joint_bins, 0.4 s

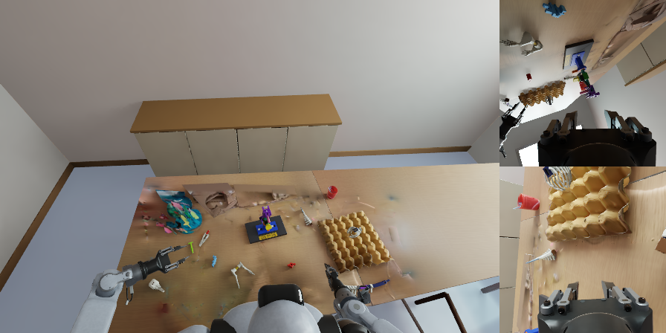R joints -134 30 49 139 136 28 11, 316 -306 94, 76 4 -64, -63 -16 -76, 37. L joints -29 24 76 -107 123 26 -59, 349 327 295, 50 -80 -33, 85 39 34, 43. Camera -54 53 1290, 66 -1 -75, -4 -100 -2

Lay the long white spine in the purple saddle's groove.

101 145 166 133 136 115 149 108 128 128 128 128 128 128 128 122
